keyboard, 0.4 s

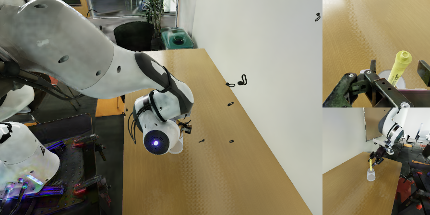R 78 606 520, 26 62 74, 94 -1 -33, 66. Camera 798, 1 70 71, 100 -1 0

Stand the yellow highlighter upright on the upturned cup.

> a7 r15 s17 z2
